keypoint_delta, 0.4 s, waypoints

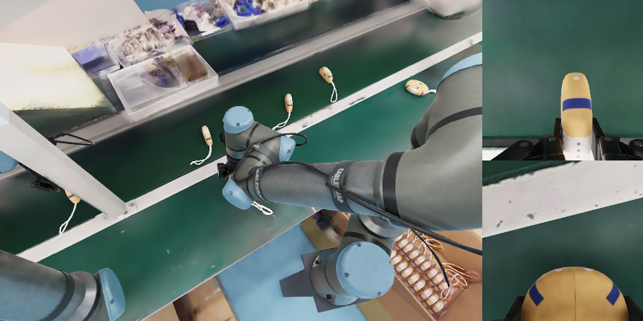R -8 770 387, 0 100 -1, 96 0 28, 84. L -587 745 322, 12 97 -21, 86 0 50, 27. Camera 822, 0 86 51, 100 0 0

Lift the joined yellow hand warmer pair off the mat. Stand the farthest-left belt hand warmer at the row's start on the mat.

R551430510536500511460500489 L494428391467504507517504529
